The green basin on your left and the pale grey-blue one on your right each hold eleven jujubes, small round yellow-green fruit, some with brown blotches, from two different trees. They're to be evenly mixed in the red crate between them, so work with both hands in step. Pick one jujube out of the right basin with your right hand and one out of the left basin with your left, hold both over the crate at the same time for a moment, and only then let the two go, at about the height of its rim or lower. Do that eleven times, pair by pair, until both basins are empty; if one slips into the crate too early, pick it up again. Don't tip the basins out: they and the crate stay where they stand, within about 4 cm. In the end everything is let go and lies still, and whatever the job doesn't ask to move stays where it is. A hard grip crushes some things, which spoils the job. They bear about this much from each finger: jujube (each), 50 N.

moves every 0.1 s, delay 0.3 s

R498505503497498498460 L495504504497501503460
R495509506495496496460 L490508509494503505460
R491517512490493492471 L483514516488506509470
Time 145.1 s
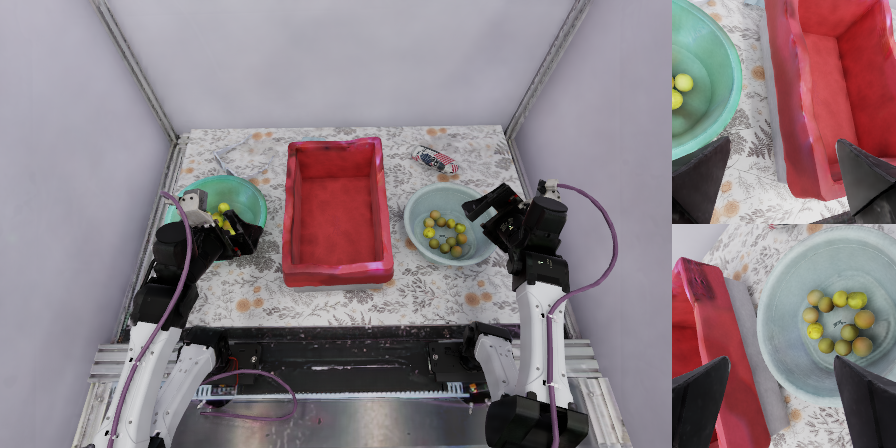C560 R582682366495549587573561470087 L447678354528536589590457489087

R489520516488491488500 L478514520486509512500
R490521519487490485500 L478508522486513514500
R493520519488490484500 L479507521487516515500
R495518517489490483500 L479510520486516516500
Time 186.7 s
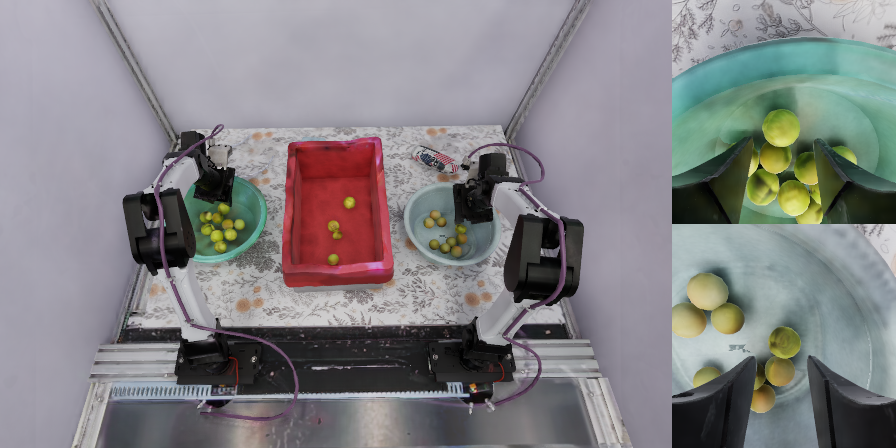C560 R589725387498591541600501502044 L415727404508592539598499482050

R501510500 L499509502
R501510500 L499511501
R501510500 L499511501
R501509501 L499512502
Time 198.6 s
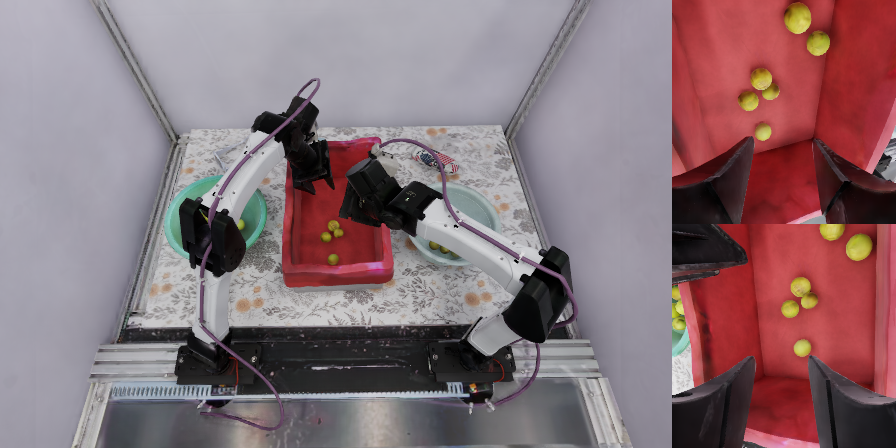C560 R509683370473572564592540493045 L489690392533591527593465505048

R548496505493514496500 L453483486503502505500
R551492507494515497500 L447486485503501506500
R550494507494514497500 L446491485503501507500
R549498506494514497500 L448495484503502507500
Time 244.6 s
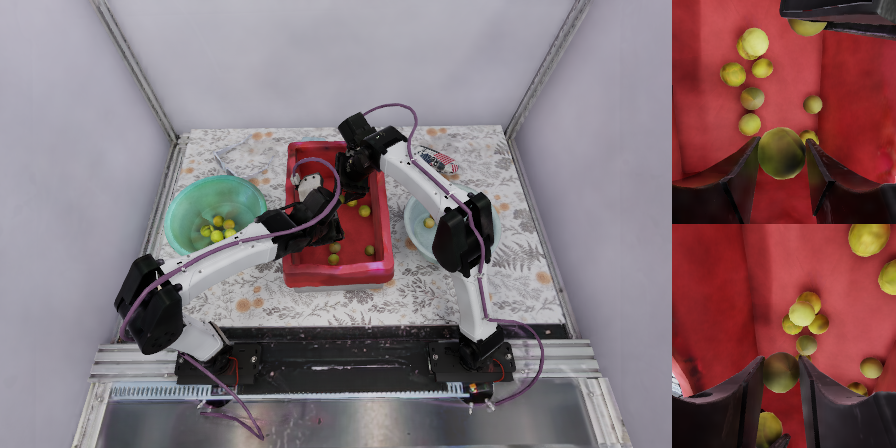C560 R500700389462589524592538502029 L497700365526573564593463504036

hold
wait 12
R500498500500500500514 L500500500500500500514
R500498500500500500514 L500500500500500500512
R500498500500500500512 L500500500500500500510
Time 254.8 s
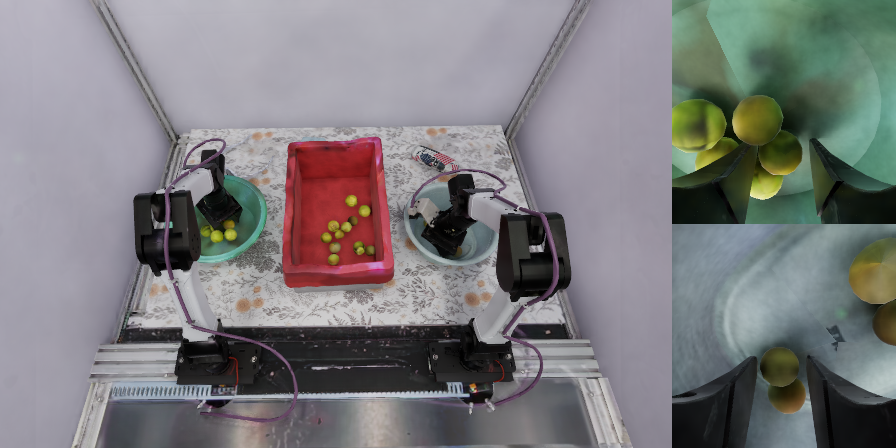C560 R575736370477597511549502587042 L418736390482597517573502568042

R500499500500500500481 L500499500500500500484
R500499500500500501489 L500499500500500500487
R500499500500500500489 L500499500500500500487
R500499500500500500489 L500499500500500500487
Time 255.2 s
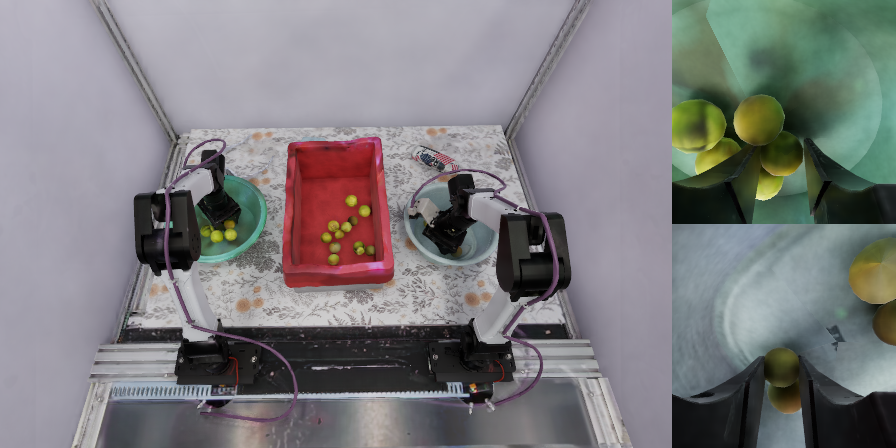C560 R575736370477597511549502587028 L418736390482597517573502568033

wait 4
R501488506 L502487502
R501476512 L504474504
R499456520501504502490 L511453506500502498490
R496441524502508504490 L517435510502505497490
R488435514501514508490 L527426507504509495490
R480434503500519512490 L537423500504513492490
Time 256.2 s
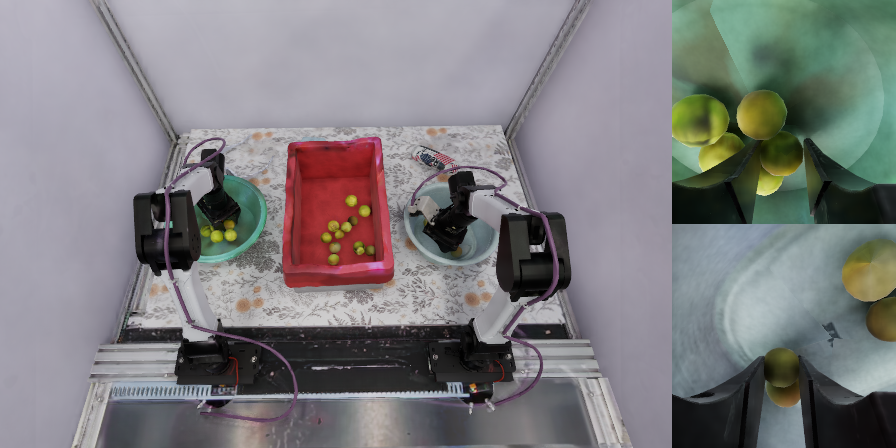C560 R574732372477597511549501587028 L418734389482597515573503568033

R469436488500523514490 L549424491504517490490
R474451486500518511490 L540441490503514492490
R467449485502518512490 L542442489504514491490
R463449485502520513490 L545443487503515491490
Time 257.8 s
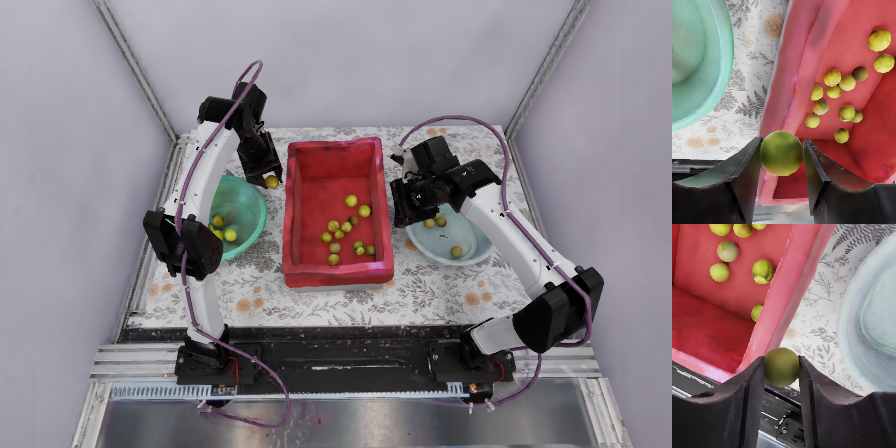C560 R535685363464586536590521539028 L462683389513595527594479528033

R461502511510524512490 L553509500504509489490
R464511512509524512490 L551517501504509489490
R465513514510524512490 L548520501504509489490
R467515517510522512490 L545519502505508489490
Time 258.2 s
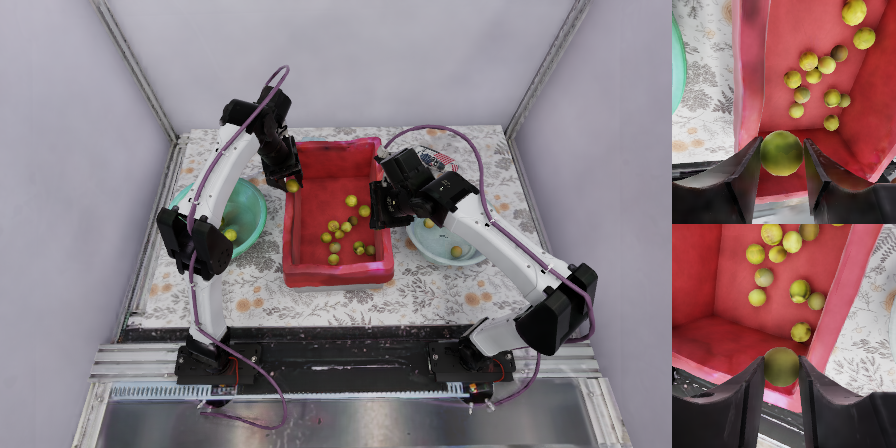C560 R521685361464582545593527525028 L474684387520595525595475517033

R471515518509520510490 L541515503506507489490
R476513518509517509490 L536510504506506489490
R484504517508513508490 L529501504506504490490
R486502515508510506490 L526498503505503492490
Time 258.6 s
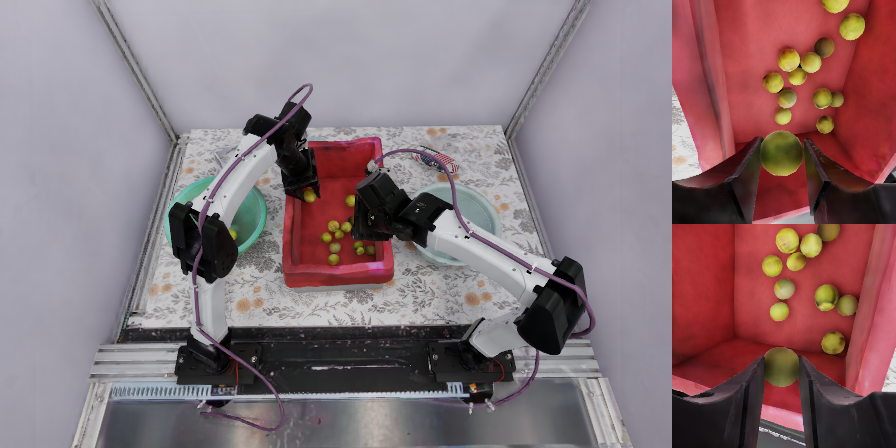C560 R511692359467578552594532511028 L484694386526594523595472510033

R488500514507507505490 L525497502505502493490
R488503512507505503490 L524499500503502494490
R490505510506504502490 L522502498502501494490
R491505510505503502490 L520502498502500495490
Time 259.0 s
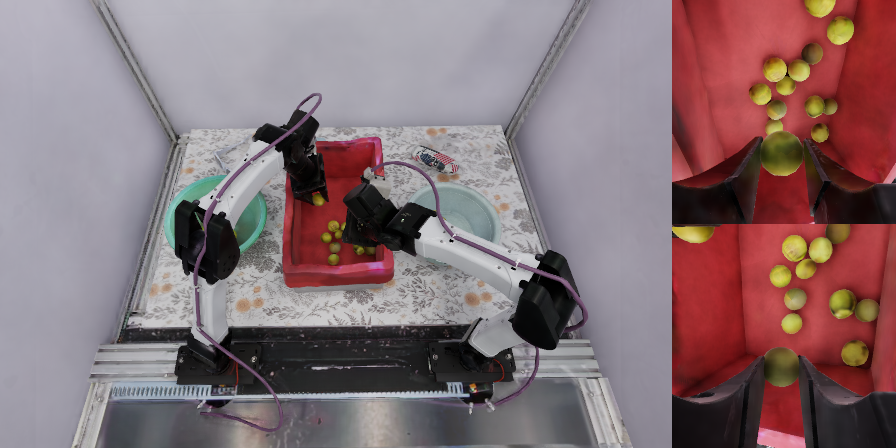C560 R506696360469576557593537502028 L489698387530592524595468506033

R491503510505503502490 L519504499501500495490
R491503510505503502490 L520503499501500495490
R491503509505503502490 L519502500502500495490
R494501508505503501490 L517502499501500496490
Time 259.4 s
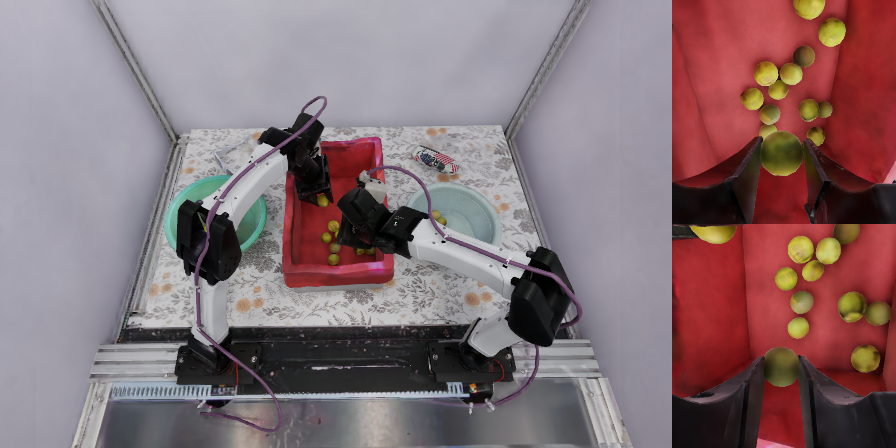C560 R504699360469575558593537501028 L492700387531592525594467504033

R496500509505503501490 L515502498501500496490
R498498509505503501490 L513500499501500496490
R498497509505503501490 L512499499501500496490
R498498508505503501490 L512498499501500497490
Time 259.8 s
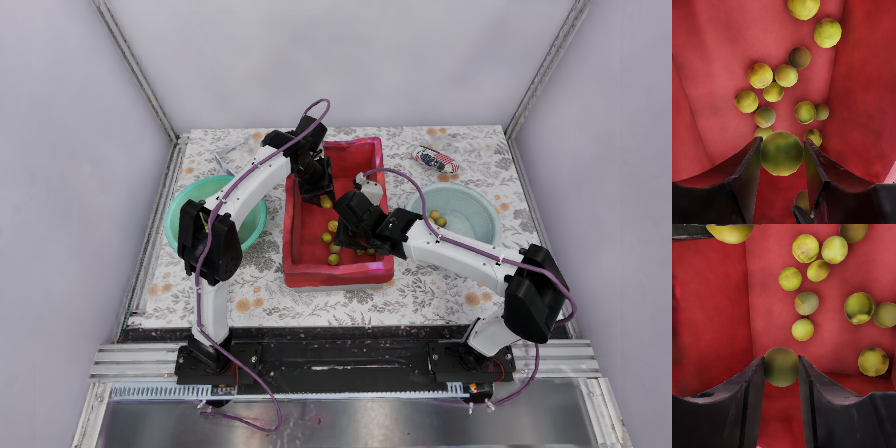C560 R502700360469575558593538501028 L494701387532591526594466504033

R499498508505503501490 L512498499501500497490
R499498507504502501490 L511498499501500497490
R499498506503501501490 L507499499
R499498504 L503499500
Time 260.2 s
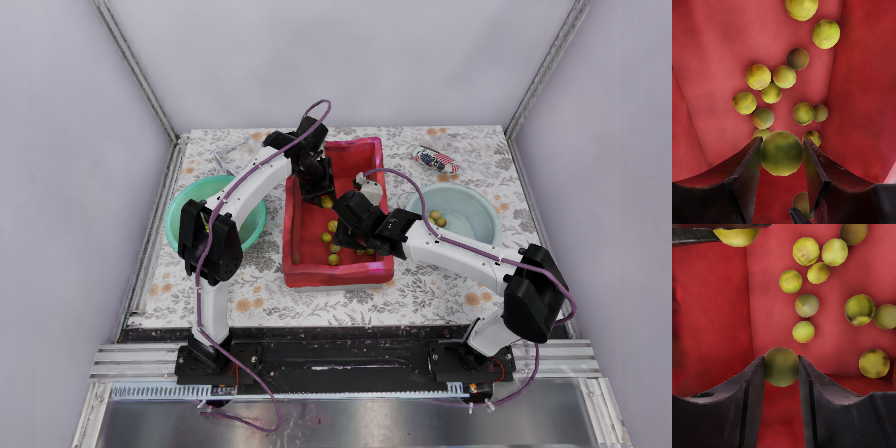C560 R502700361469574560592538501028 L495701387532591526594465504033

R500499502
L501497500
L500497500
L500497500
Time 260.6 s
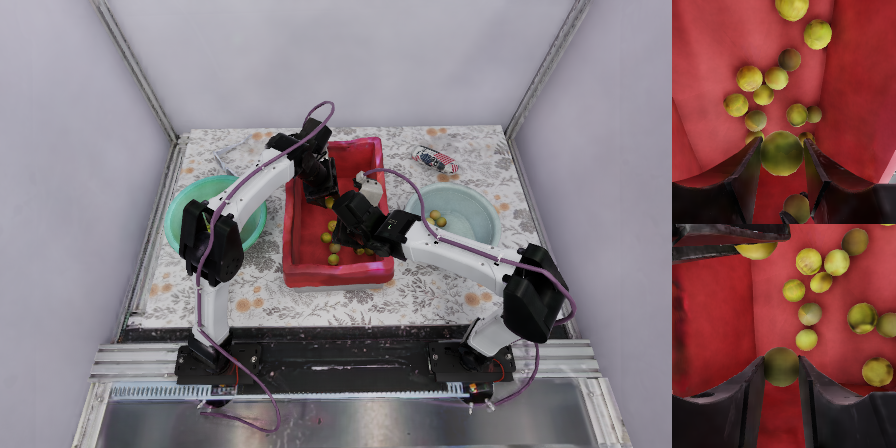C560 R501700363469572563592539501028 L497701387534590527593464504033

L500498500
L499498500
L499498500
L499498500
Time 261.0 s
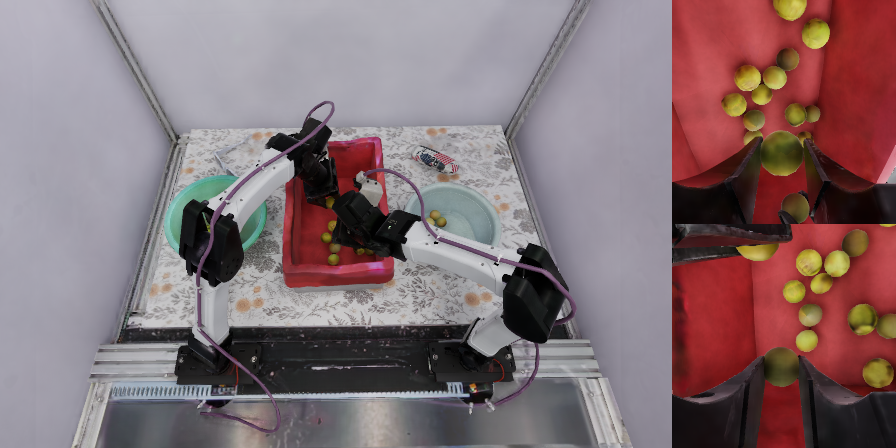C560 R501700363469571563592539501028 L497701387534590526593463504033

L499498500
L499498500
L499498500
L499498500
L500498500
hold
hold
hold
R500500499499500500518 L499498500500501500514
R500500499499500500518 L499498500500501500514
R500500499499500500516 L500498500500500500513
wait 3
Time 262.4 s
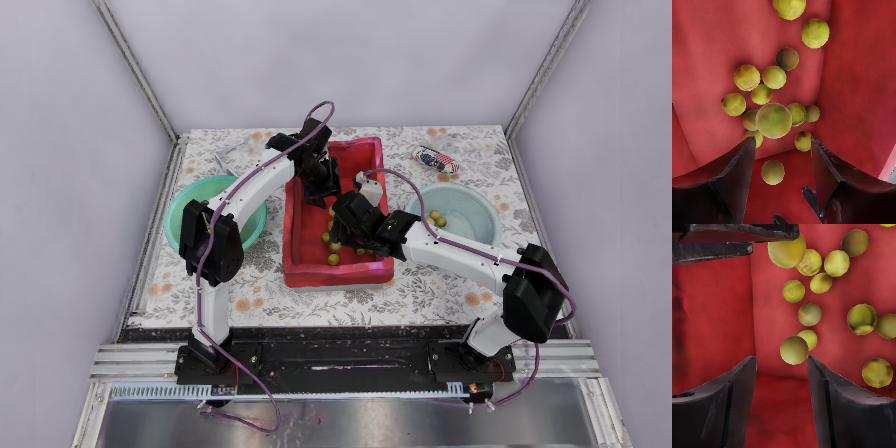C560 R501700363469572563592539501044 L497701387535590526593463504046

hold
R505487501 L494487502
R511476501 L487476502
R524457503499499498500 L474460503501502502500
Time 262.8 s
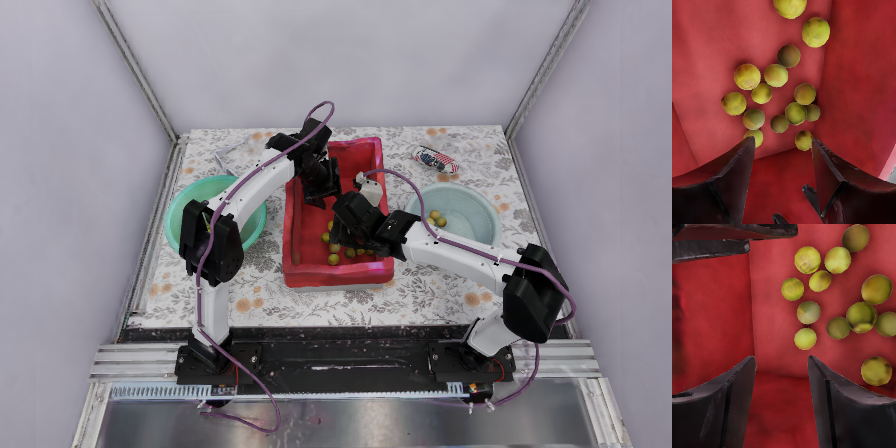C560 R501700362469572562592539501045 L497701386534590526593463504047

R535438505498497497500 L461450503502504504500
R543437505498496496500 L452457502502505507500
R547451500496494495500 L449472498500506508500
R537477493495494493500 L462495492496505509500
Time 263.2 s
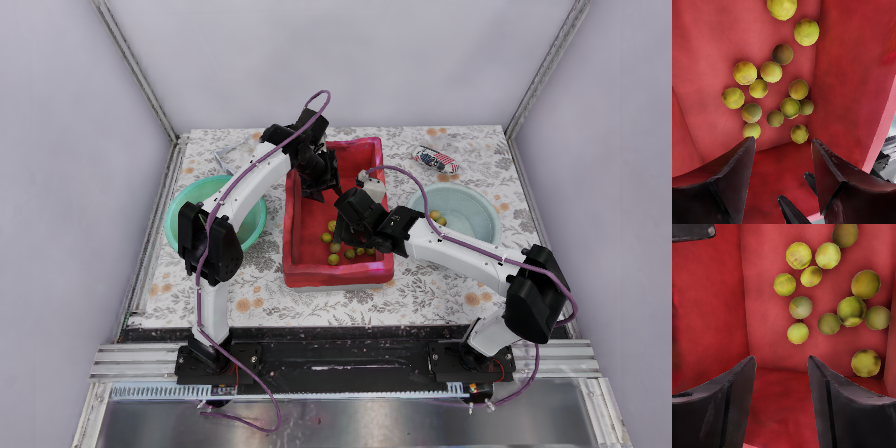C560 R505697362471575560593536500045 L495692388536589528593462503047

R536491491494493492500 L462504492496506509500
R536494493494493493500 L461503496498506507500
R542491496495493494500 L454503501500506507500
R548487500497494495500 L448501503502505507500
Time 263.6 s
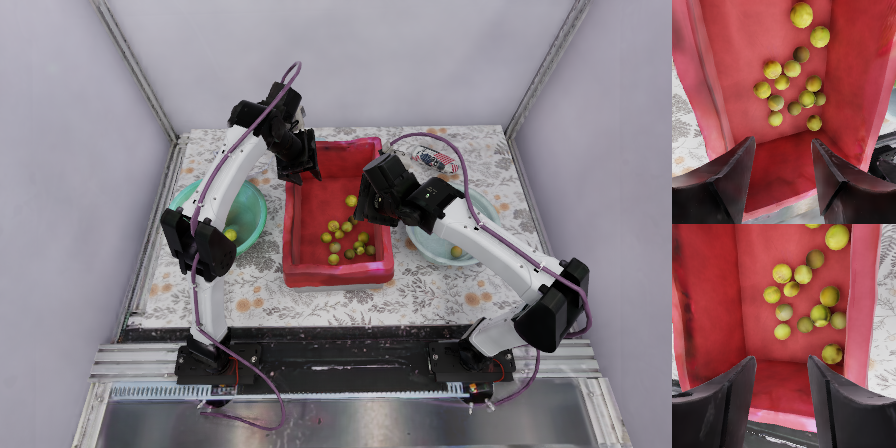C560 R517682365472577558594534500045 L483680389533589531594466499047

R546488499497492496500 L448502501503506506500
R544492498497491495500 L451505498503507506500
R542498498497491495500 L453511497502508507500
R540502499497491495500 L454517500502508506500
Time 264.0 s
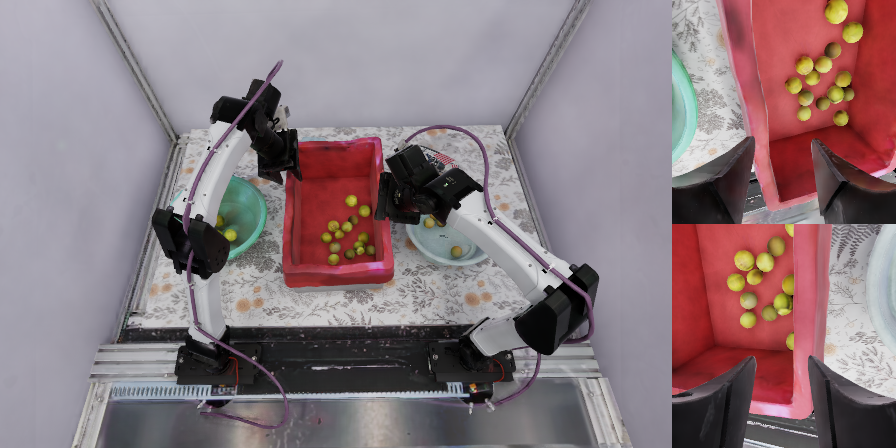C560 R530683366477583551596527501045 L470680391528591530596472497047

R539507499497491495500 L457523502503508506500
R539514498496491495500 L458526503504508506500
R537523497495491494500 L461527505505508506500
R535527497495491494500 L463528506506508505500
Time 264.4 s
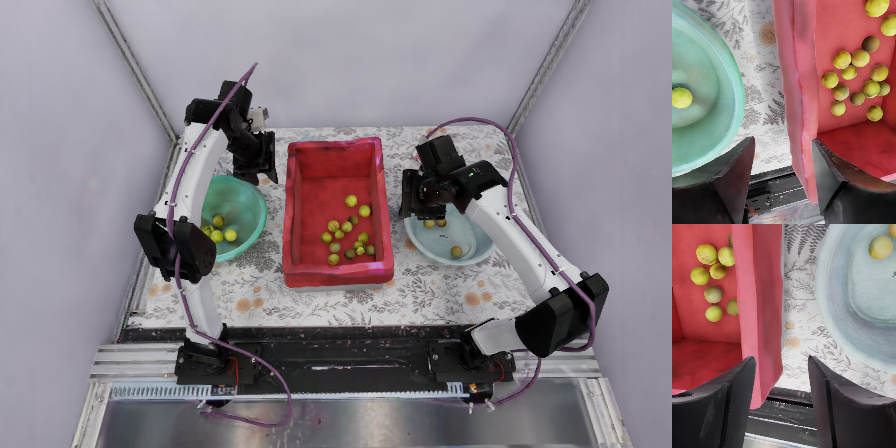C560 R542684367479586547598522503045 L457681390525592530597476493047

R532528499496491494500 L464530507507507505500
R531529502496491495500 L464533507507507505500
R530530506497491495500 L464532508507507505500
R530532509497491495500 L465532509508507506500
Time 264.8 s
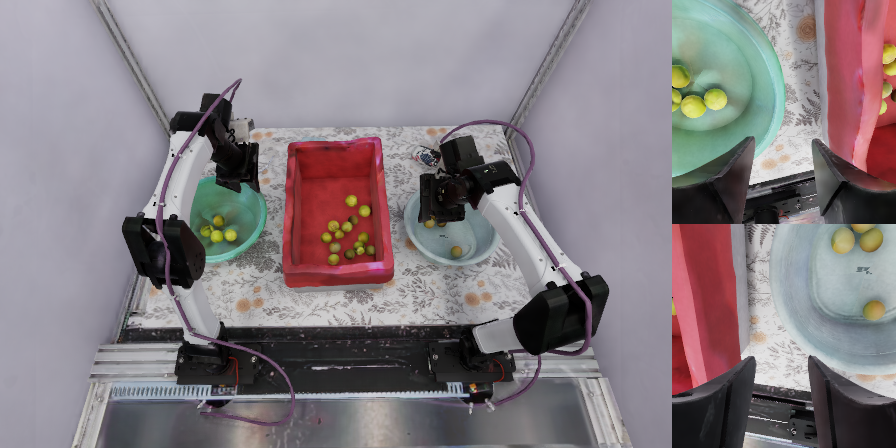C560 R556690368483590540599516506045 L443690389521593529598482488047

R530535509497491495500 L464532508507507506500
R530535509497492495500 L464533507507507506500
R530535509497492495500 L464533508507507506500
R529535509497492495500 L465534508507507506500
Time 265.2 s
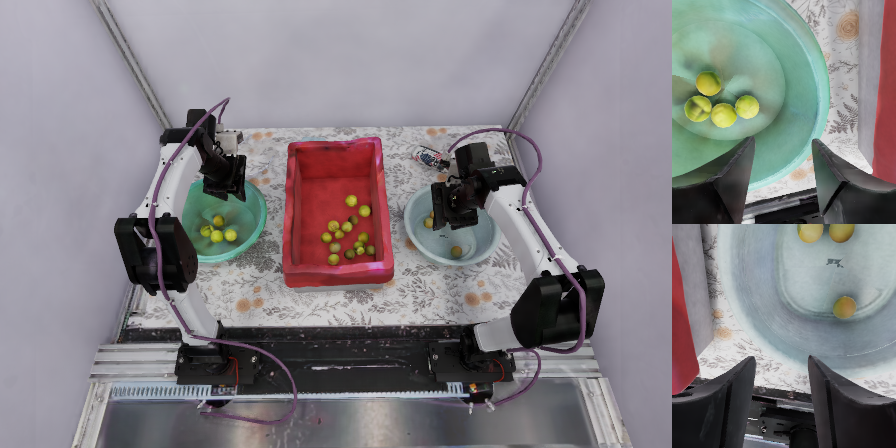C560 R566699368486593534599511511045 L432700389518593531598487483047

R520525508499493496500 L476524507506506505500
R517524505499494497500 L480524507506506504500
R515522504500495497500 L482524507505505504500
R516525503499496496500 L481529505504505504500
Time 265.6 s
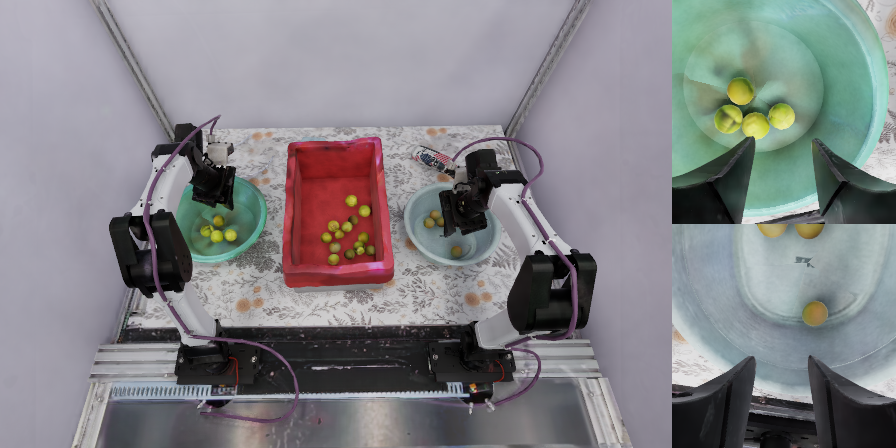C560 R575709369490596528599506515045 L422709390515593533597492479047

R513521502499497497500 L485524503502503503500
R510519502499497497500 L488524504502503502500
R509516502500498498500 L492524503
R509516501 L492528501
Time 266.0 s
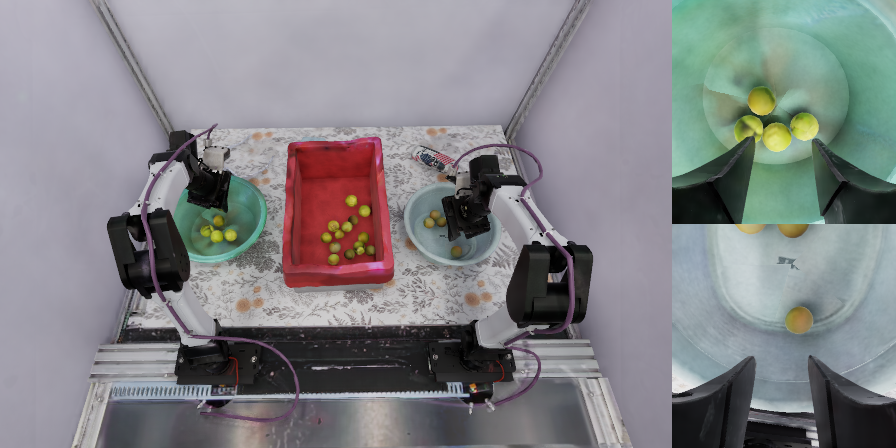C560 R579715369491596525598504519045 L417714391513592537597496475047

R508516499 L493528500
R507515500500499498500 L493529500497501500500
R507514500 L494529499497501500500
R507514500 L495529497497501500500
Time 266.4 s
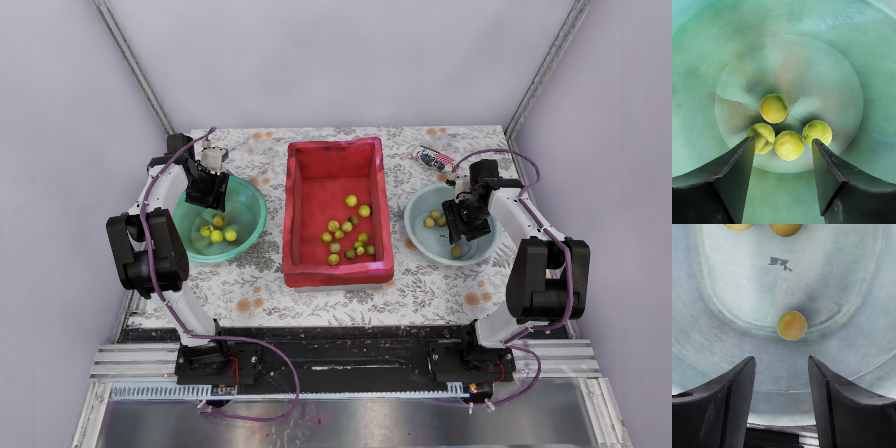C560 R581719369492597525598503521045 L415716393512591541596499473047

R507514500 L495528497497501500500
R506511500 L496525496497501500500
R505508501 L496523496497501500500
R504506501 L497521495497501500500
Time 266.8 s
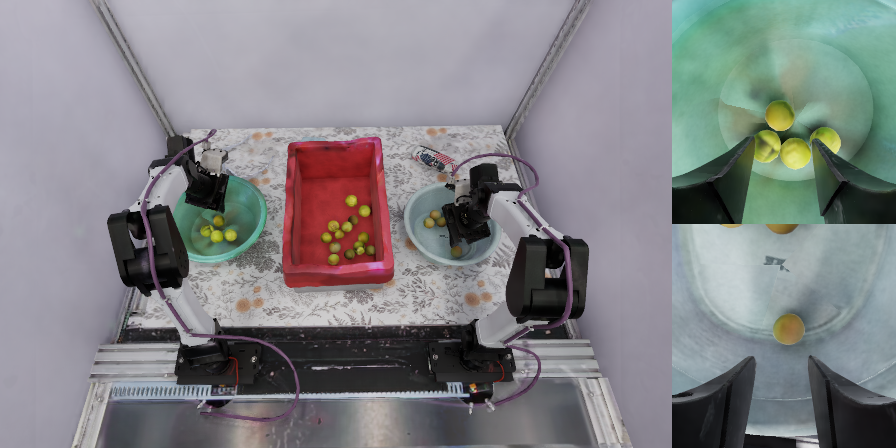C560 R582722368492597525598502522045 L414718394512590541596500472047

R504505500 L497521494496500500500
R504505500 L497521494496500499500
R504505499 L498521493496500499500
R503505499 L498518494496500499500
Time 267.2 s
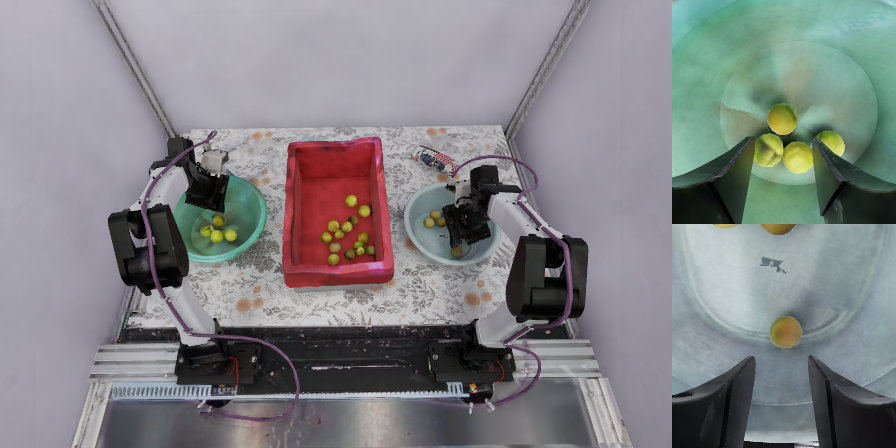C560 R582723369492596525597502522045 L413719395512590541596501472047

R502504499 L499511496
L500502501
L501498502
L501498501
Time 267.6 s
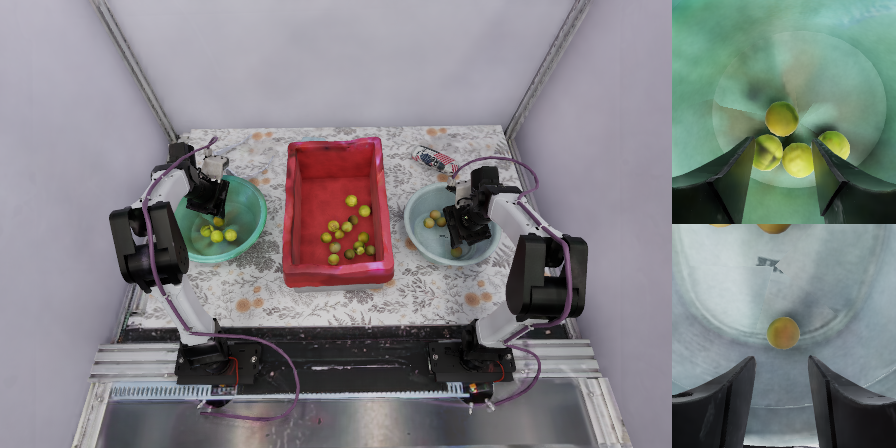C560 R583724368493597525598502522045 L413724393512592538596499472047

hold
hold
R500503500 L500502500
R500505500 L500505501
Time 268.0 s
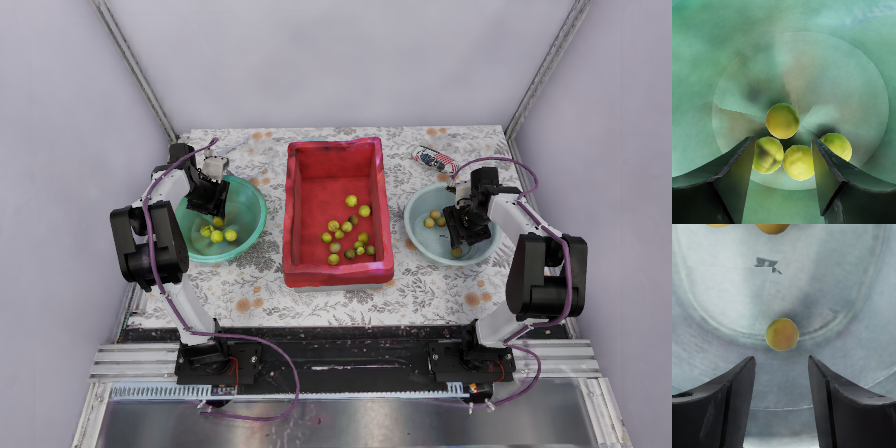C560 R583724369493597525598502522045 L413725393512592538596499472047

R500508501 L500508501
R500509501 L500510501
R500510502 L500513500
R500507502 L500511500
R500507502 L500511500
R500507503 L499511500
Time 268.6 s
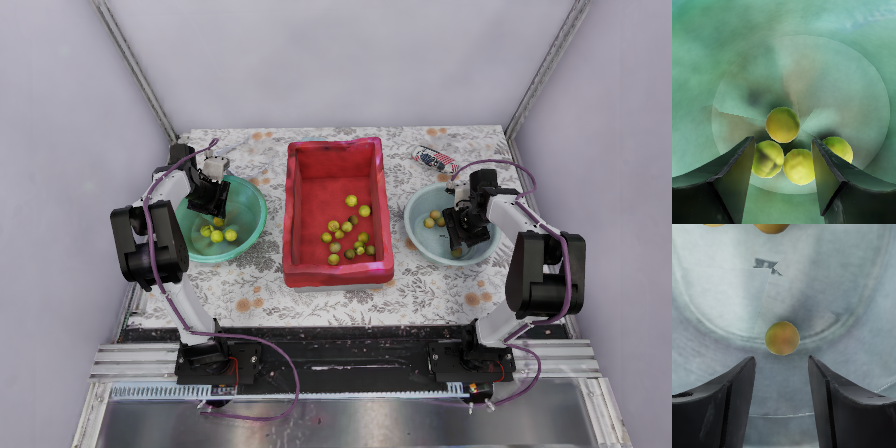C560 R583726368493597524598502522045 L413726394512591539596499472047

R500509502 L499512500
R500510502 L500513500
R500509502 L500513500
R500509503 L500513500
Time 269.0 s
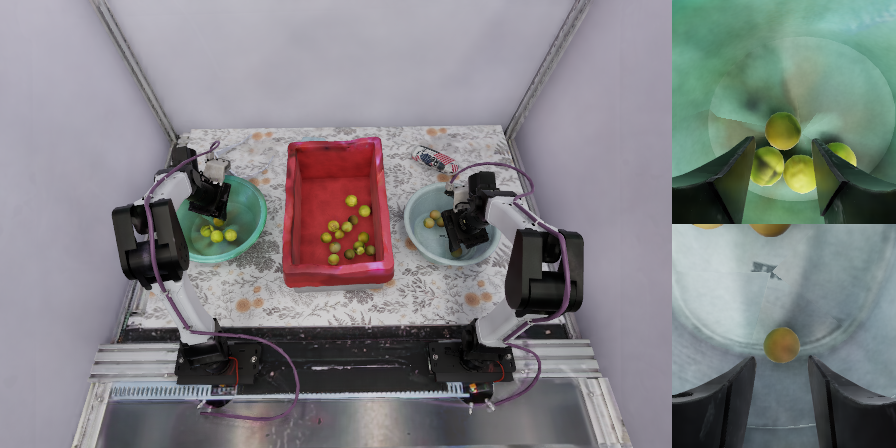C560 R583729368493597524598502522045 L413728394513591539596499472047

R500508503 L500513500
R500509502 L500513500
R500509502 L500513500
R500508502500500500500 L500511500
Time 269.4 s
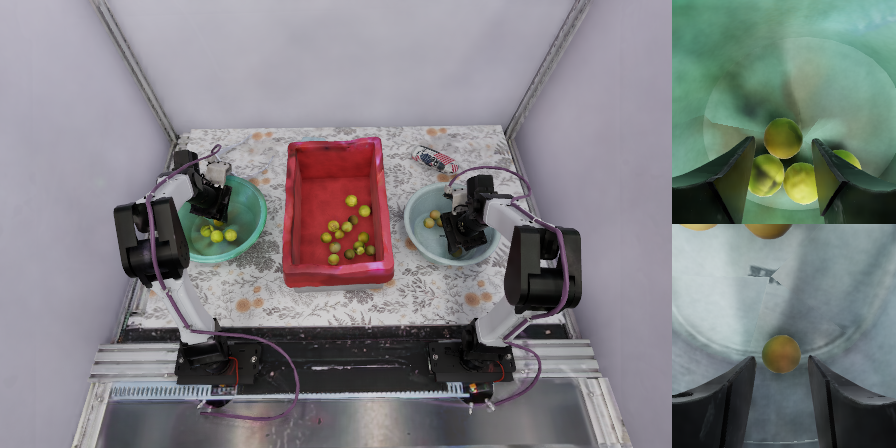C560 R583732368493597524598502522045 L413732394513591538596499472047

R500505503 L500508500
R500502503 L500506500
R500500502 L499504500
R500499502 L500504499
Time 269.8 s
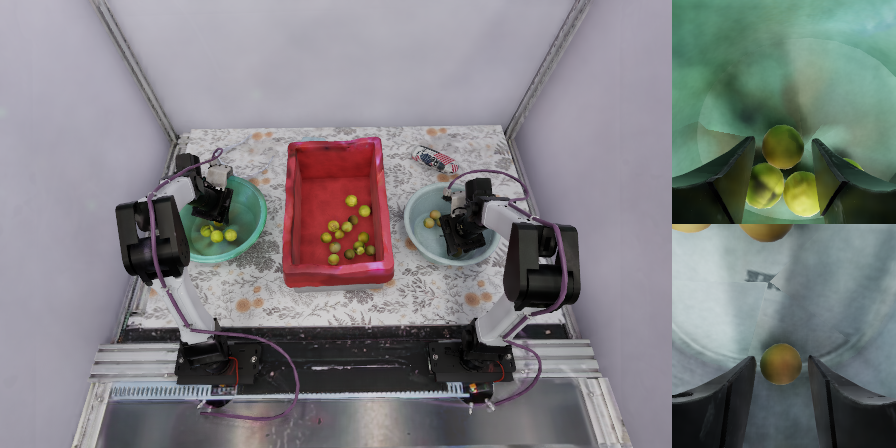C560 R583735368493597524598502522045 L413734394513591538596499472047

R500499502 L500504498
L500504498
L500503498
L500502498
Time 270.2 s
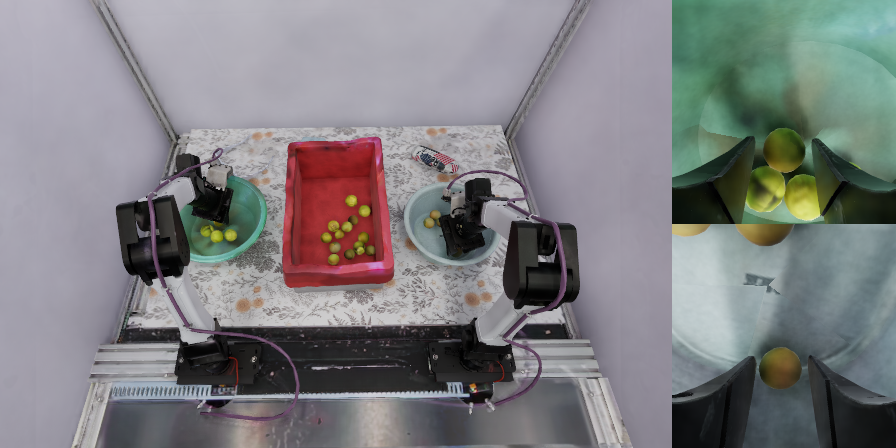C560 R583736369493597524598502522045 L412735394512591539596499472047

hold
hold
hold
hold
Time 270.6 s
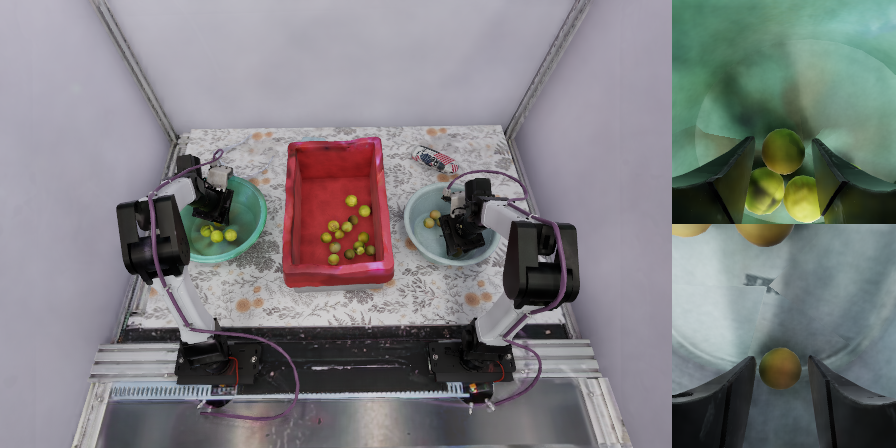C560 R583736369493597524598502522045 L413736394513592538596499472047

R500499501500500500473 L499499500501500500473
R500499501500500500473 L500500500501500500473
R500499501500500500480 L500499501501500500480
R500499501500500500488 L500498501501500501487
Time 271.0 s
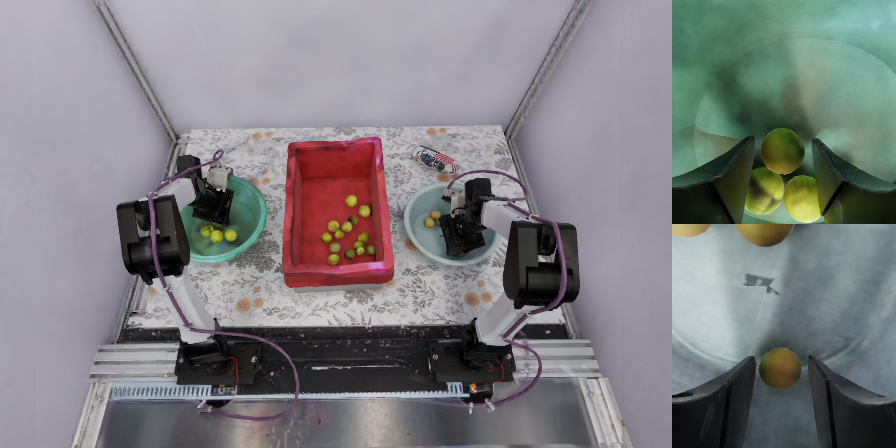C560 R583736369493597524598502522042 L413736394513592538596499472043

R500499501500500500488 L500498501501500501487
R500499501500500500488 L500498501501500501487
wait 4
R497489505 L503486500
R495478510 L506474499
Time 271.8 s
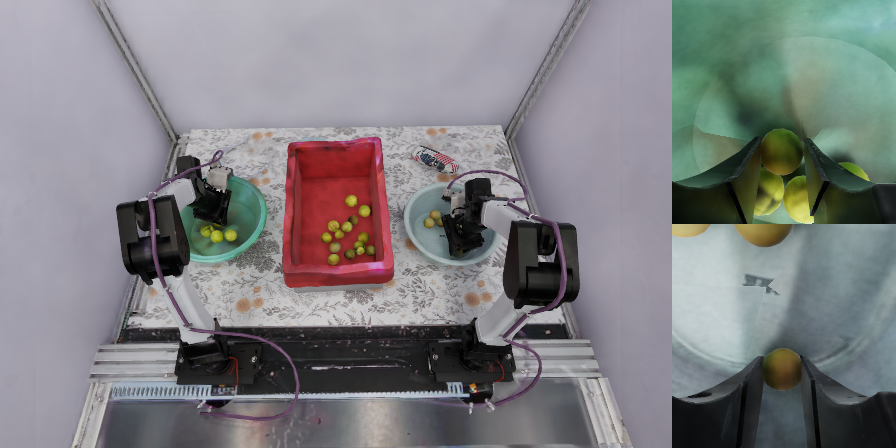C560 R583736369493597524598502522030 L413736393513592538596498472033

R489461516 L514454496501499499490
R483449518499501502490 L521435493501498498490
R472445512497503505490 L532423492503495495490
R465445504494504508490 L538420490504492493490
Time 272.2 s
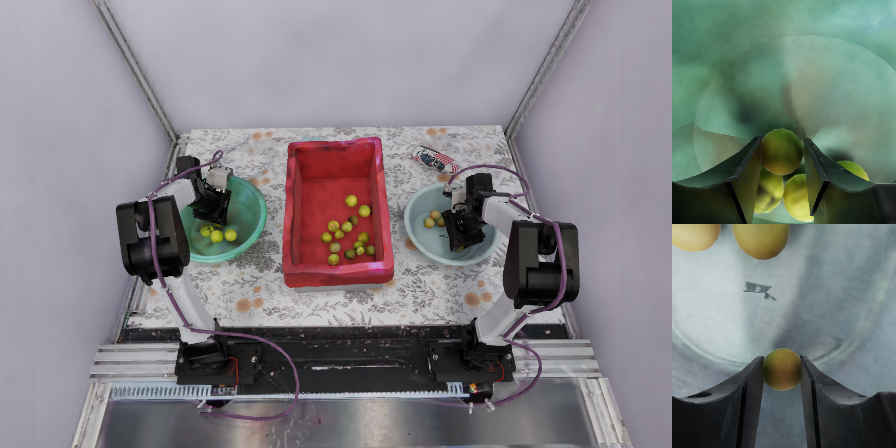C560 R584731372493596526598501522030 L413735393513592538596499472033

R458449494492506509490 L544428482502490491490
R452453488491506511490 L548436477500489489490
R447455484490506511490 L550440476500489488490
R445456482491507512490 L551441476500488488490
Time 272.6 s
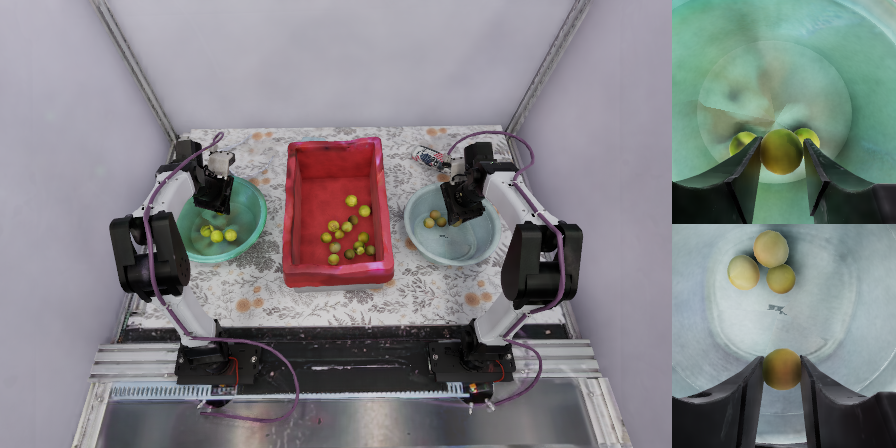C560 R578713382492595531598501522030 L421716392514589544596498473033

R445457483491507512490 L550442476501488489490
R445458483491508512490 L549442477502487489490
R448464485491507511490 L545450479502487490490
R451472487492507510490 L540458481501487491490
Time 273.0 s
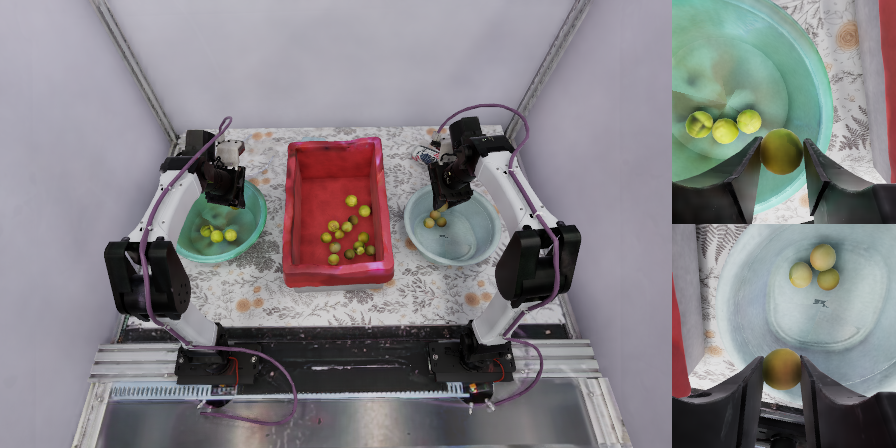C560 R565698383486594530598509519030 L434702387519587546597491478033

R466486487492506507490 L525471487500489494490
R468491489492506506490 L524476488500490494490
R466491493493505506490 L525477488501490495490
R458491498495505507490 L533476486503490494490
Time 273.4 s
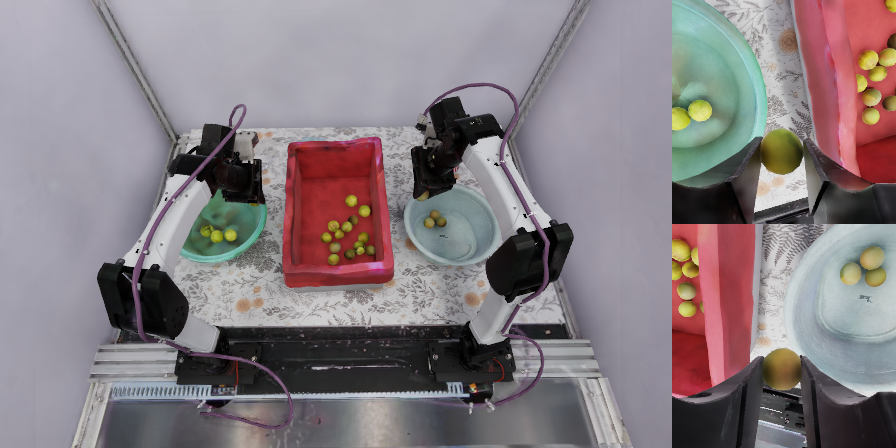C560 R549684382478593528597519515030 L452688380524583550597481483033

R453492499496504507490 L540475484504491493490
R453496499496505507490 L539479485504490493490
R454499501496505507490 L537485487504489493490
R455504503496505507490 L537493488504488493490
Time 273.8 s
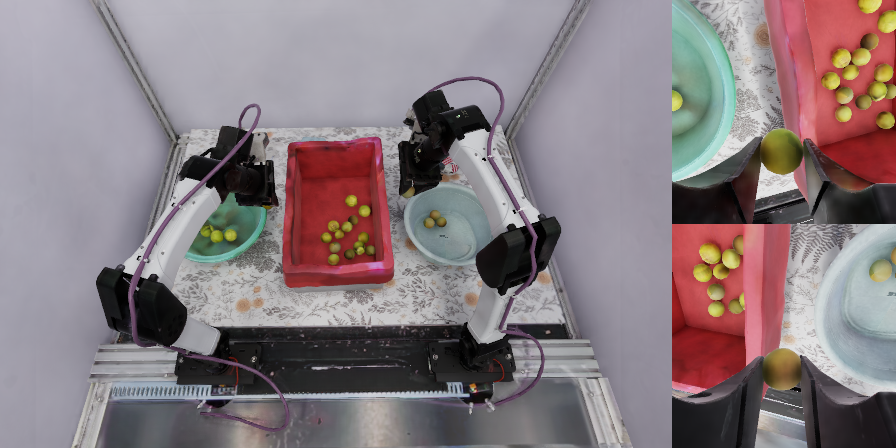C560 R539681382475593526597523511030 L461685376525582551597478488033

R455508504496505508490 L536499489504488493490
R456513505497505508490 L535506490504488493490
R455515507498505508490 L534508493505488492490
R456518509500505509490 L532512496506487492490
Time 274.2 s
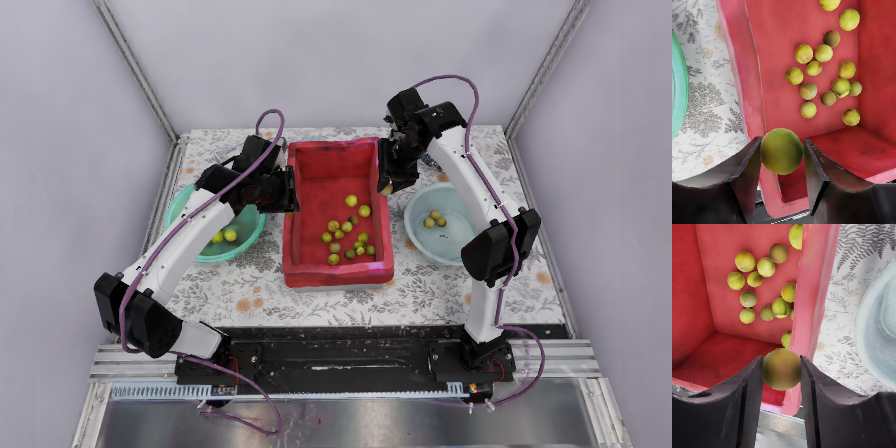C560 R527681383472593525596527508030 L474683370528580553596473491033

R457522509500505509490 L531514497507487491490
R468517507501504508490 L521505503507489492490
R472520506500503507490 L519504505507490493490
R474520505500503506490 L518500507507490493490
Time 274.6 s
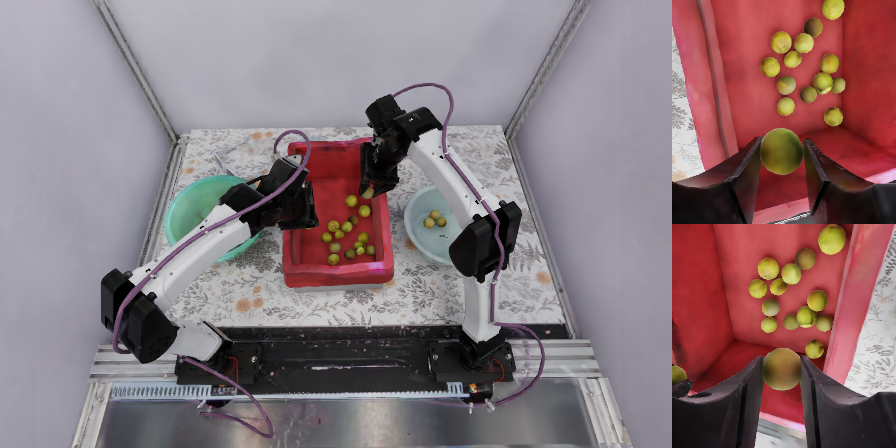C560 R516687385469592523595531504030 L485690365527579555595470495033

R474521505500502506490 L519504504506491494490
R477518502499501505490 L514503502504493495490
R479516501499501504490 L511503504504494496490
R482514501499501503490 L510503506503494497490
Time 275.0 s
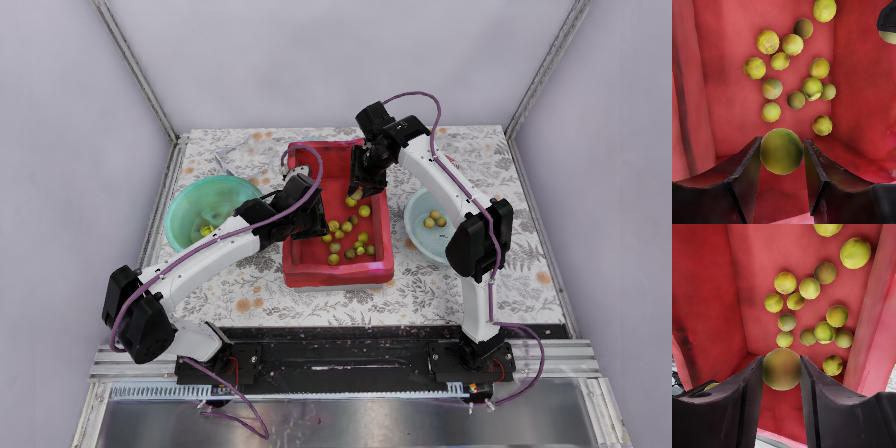C560 R510691387466591525594535501030 L490695363528576559594466499033

R483514500 L510505504503495498490
R484515499 L511505503502496499490
R485514499 L509507503502496500490
R486514498 L508508503501496501490
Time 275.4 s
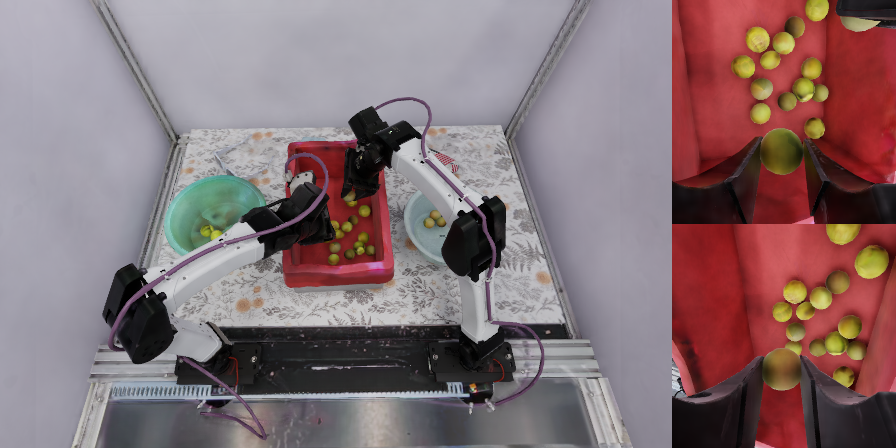C560 R506695388464590526593537500030 L493697362529574561593463501033

R487513498 L508509503501496501490
R488512498 L507508503501496500490
R490510498 L505507504501496500490
R492509498 L503504504501496500490
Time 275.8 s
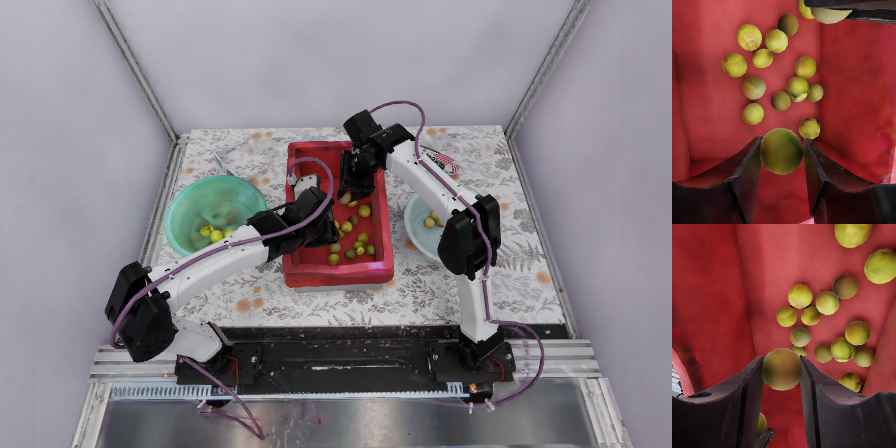C560 R503697388464590525593537500030 L496698362529573562593463500033

R493508497 L502502505502496501490
R493507497 L502502505502496501490
R493507497 L502502504501497501490
R493506497 L502502504501497501490
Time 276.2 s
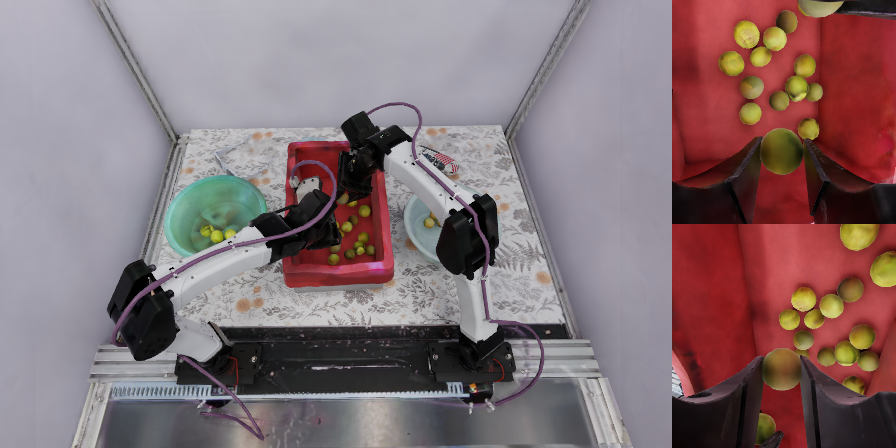C560 R502699389464590525593538500030 L497699361529573562593462501033

R495506497 L501502504
R497505498 L501499503
R499503499 L501497503
L501496502
